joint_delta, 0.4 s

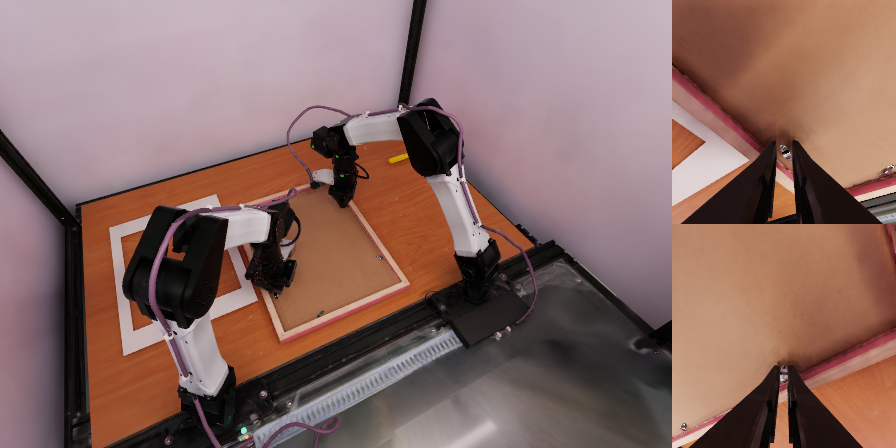R joints 20 128 96 -59 0 -32, 398 -161 23, 0 1 -100, 78 -62 0, 7. L joints -42 101 57 -46 -1 -4, 215 112 23, 1 1 -100, -61 -79 -1, 15. Camera -250 178 782, 59 -29 -76, -44 -90 0

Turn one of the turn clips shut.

R500500500497500500493 L503500493500498414485
